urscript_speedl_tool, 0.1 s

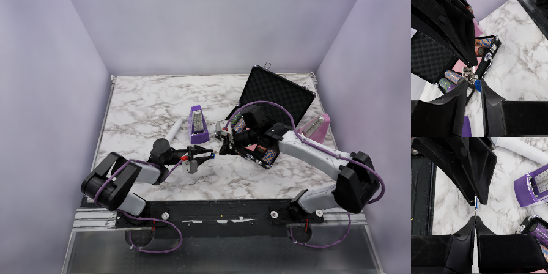R 60 779 380, -84 54 -4, -4 1 100, 1. L 22 794 377, 100 1 4, 3 59 -81, 19. Camera 941, 0 87 50, 100 0 0

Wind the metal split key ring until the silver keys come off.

speedl(in_tool([0.000, 0.000, 0.000, 0.00, 0.00, 0.00]), a=5) # right
rq_move(255) # right
speedl(in_tool([0.007, -0.012, -0.013, -0.06, 0.04, -0.96]), a=5) # left
rq_move(225) # left
